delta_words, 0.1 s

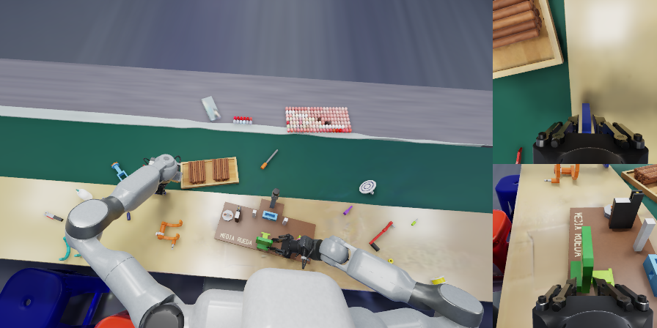R 109 1204 216, -69 70 18, 25 -1 97, 26. L -385 1225 462, -26 97 3, -9 1 -100, 24. Camera 1256, 1 90 45, 100 -1 0

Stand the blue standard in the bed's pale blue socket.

R right 0 open 1 L right 0 tipaway 0 close 24
